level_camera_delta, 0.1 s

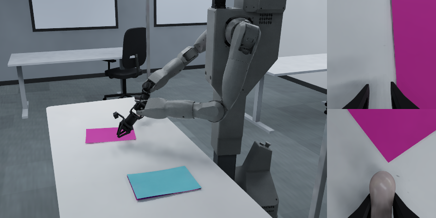R -165 808 2099, -27 73 -62, -91 2 41, 26. L -262 813 1784, -63 77 -12, -19 0 98, 27. Base. Camera 869, 0 34 94, 100 0 0

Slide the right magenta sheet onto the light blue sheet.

R498500502500500500493 L497503504500500499501 B500500500
